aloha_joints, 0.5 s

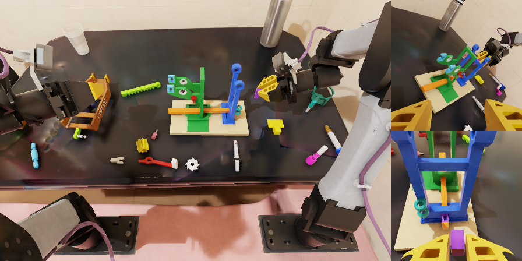R joints -14 119 80 -67 -65 -112, 366 -189 108, 12 91 -40, 99 -9 8, 10. L joints 34 60 41 -44 78 28, 246 220 234, 62 -76 -18, -57 -60 55, 41. Camera -81 11 547, 57 -1 -82, -1 -100 0
[0.596, 1.047, 0.716, -0.771, 1.366, 0.496, 0.44, -0.253, 2.084, 1.403, -1.163, -1.142, -1.961, 0.11]

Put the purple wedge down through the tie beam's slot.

[0.596, 1.047, 0.716, -0.771, 1.366, 0.496, 0.45, -0.172, 2.103, 1.269, -0.948, -1.205, -1.808, 0.00]
